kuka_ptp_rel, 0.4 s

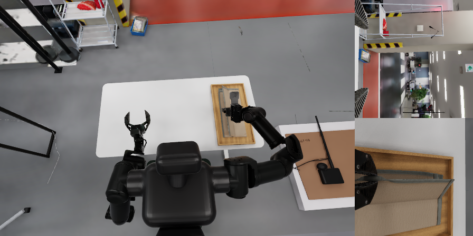R joints -27 -67 35 -105 -101 45 -41, 478 -356 89, 50 -1 -87, 0 -100 1, 9. L joints 29 13 -5 -126 5 -2 17, 453 245 224, 99 9 4, 9 -100 -3, 94. Camera -17 -7 1255, 36 0 -93, -4 -100 -1

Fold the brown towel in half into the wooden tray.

R: PTP_REL {A1 0.80, A2 2.40, A3 1.54, A4 1.69, A5 3.34, A6 -1.52, A7 1.10}
R: GRIP(0.0)
